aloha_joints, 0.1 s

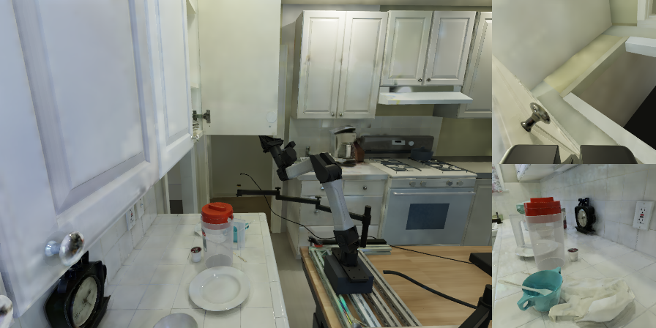R joints -59 115 85 79 -2 83, 318 -434 678, 36 -54 76, 28 -71 -65, 0. Camera 464 861 871, -6 -96 -26, -100 6 0
[-1.030, 2.010, 1.486, 1.379, -0.033, 1.445, 0.00]

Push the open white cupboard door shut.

[-0.928, 1.861, 1.340, 1.435, -0.044, 1.487, 0.00]
